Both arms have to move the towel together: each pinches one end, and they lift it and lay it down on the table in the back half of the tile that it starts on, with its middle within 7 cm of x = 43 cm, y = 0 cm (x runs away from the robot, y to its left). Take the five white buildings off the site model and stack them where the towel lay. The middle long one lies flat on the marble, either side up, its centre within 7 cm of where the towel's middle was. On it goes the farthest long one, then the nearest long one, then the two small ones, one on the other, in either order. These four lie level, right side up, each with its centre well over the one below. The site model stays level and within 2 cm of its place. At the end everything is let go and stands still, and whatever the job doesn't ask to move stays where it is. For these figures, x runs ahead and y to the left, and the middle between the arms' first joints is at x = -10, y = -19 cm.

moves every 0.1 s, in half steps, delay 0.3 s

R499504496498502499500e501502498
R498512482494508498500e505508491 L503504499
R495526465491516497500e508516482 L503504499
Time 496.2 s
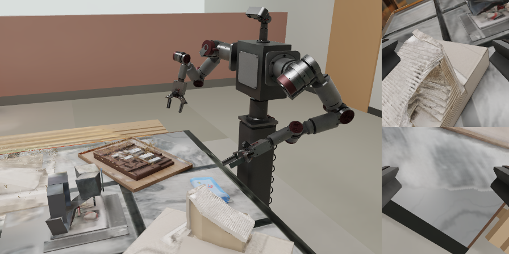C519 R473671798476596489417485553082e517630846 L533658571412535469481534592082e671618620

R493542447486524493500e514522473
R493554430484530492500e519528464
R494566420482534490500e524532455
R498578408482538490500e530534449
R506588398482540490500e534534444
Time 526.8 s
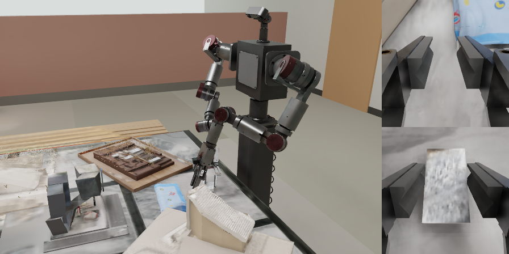C519 R525729654492572431401499511042e537638774 L503697599466594492478501598024e589637586

R500504500
R500504500
R500504500
R500504500
R500506500
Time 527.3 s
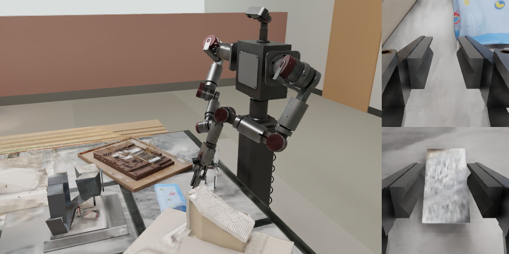C519 R525730654492572431401499511042e537638773 L503697599466594492478501598024e589637586

R500506500
R501504498499500497490e488498498
R501504498e488498498
R496504499
R498504499
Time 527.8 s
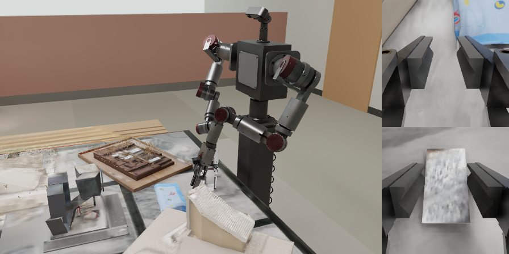C519 R526731653493572431401500511042e537637772 L503697599466594492478501598024e589637586

R500500500
R500500500
hold
hold
hold
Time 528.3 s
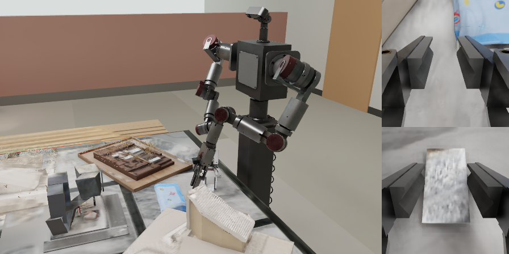C519 R525731653493572431401500511042e536637771 L503697599466594492478501598024e589637586

hold
R500500500500500500524
R500500500500500500525
R500500500500500500519
hold
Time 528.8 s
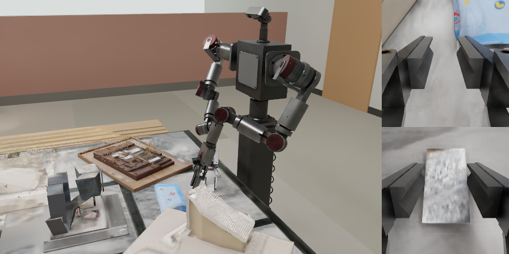C519 R525731653493572431401501511045e536637771 L503697599466594492478501598024e589637586

hold
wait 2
R500488500
R500474500
R485450514
R469432527499502502500
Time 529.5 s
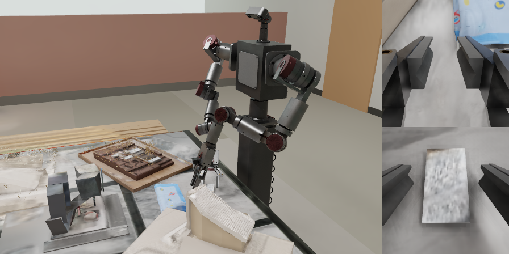C519 R526730653493572431401501511064e535638773 L503697599466594492478501598024e589637586

R451428544501504503500
R444428552502506501500
R442426552502506501500
R442428552502506501500
R442426550500506500500e462504542
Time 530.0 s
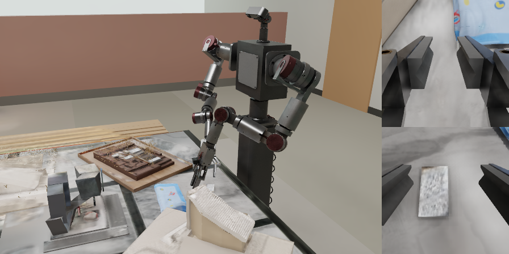C519 R518712659492572431401501513065e533642784 L503697599466594492478501598024e589637586

R442426550499506502500e459502539
R465458532
R486488510
hold
hold
